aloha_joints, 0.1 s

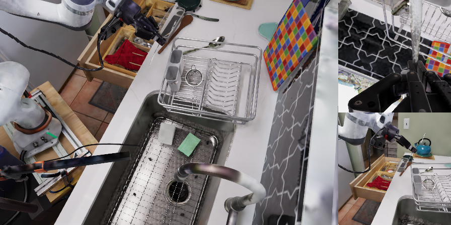R joints -50 -21 32 -131 -59 137 69, 521 -266 528, 27 -83 -50, 80 47 -36, 8. Camera 149 -723 1135, 30 34 -89, 74 -67 0
[-0.873, -0.370, 0.561, -2.291, -1.027, 2.394, 1.203, 0.09]

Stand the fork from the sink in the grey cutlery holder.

[-0.932, -0.297, 0.663, -2.248, -1.281, 2.427, 1.474, 0.00]
